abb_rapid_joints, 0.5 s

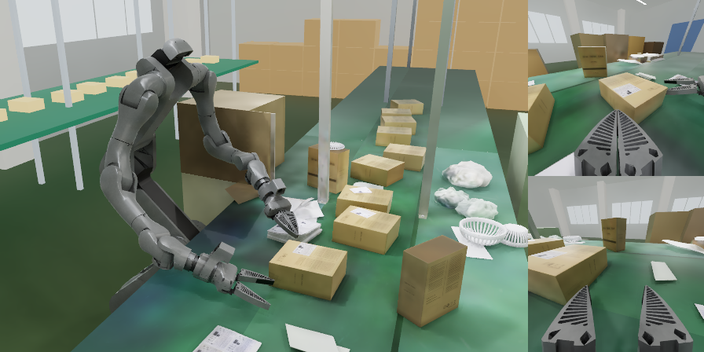R joints -64 -27 20 -73 18 3 38, 553 -450 41, 90 23 -38, 25 -97 0, 118. L joints 51 15 37 -105 -11 30 -1, 540 -129 88, 69 -58 -43, -64 -77 0, 0. Camera 986 -1665 893, -33 88 -34, 94 35 0
T_ROB_R: MoveAbsJ [-64.4,-26.9,19.6,-72.8,17.7,2.7,37.8], vmax, fine, tool0;
T_ROB_R: g_MoveTo 118.3;
T_ROB_L: MoveAbsJ [50.7,15.3,36.8,-104.9,-11.1,30.3,-1.4], vmax, fine, tool0;
T_ROB_L: g_MoveTo 0.0;

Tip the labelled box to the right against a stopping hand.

T_ROB_R: MoveAbsJ [-63.8,-26.6,18.3,-73.6,17.1,2.2,37.7], vmax, fine, tool0;
T_ROB_R: g_MoveTo 119.6;
T_ROB_L: MoveAbsJ [48.0,11.7,39.0,-95.9,-10.0,24.9,-1.0], vmax, fine, tool0;
